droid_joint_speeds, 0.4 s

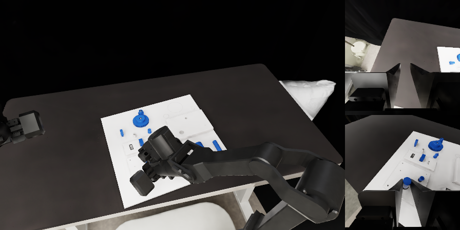R joints 38 84 35 3 0 0, 292 -27 59, 56 42 -71, 60 -80 0, 12. L joints 10 82 74 -45 -1 -2, 370 318 201, 58 12 -81, 21 -98 1, 22. Camera -122 -4 708, 67 -16 -72, -23 -97 0

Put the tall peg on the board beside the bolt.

[0.00, 0.04, -0.05, 0.08, 0.00, 0.00, 0.93, 0.00, 0.00, 0.00, 0.00, 0.00, 0.00, 0.74]
